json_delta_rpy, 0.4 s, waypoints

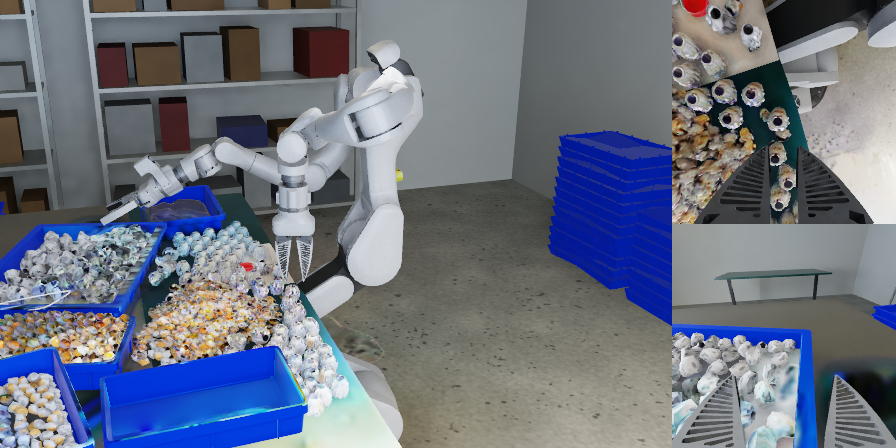R 514 -217 118, 89 2 -46, 1 -100 -3, 119. L 4 244 88, 1 0 -100, -99 15 -1, 35. Base. Camera 166 1863 816, -15 -93 -34, -99 16 0

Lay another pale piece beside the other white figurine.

{"right": {"position": {"x": -0.1, "y": 0.0, "z": 0.0}}, "left": {"position": {"x": 8.5, "y": -10.4, "z": -9.2}, "rotation": {"roll": -0.6, "pitch": -0.9, "yaw": -0.6}, "grip": 0.37}, "base": {"forward": -0.2, "left": 0.3, "turn_left": 0.0}}
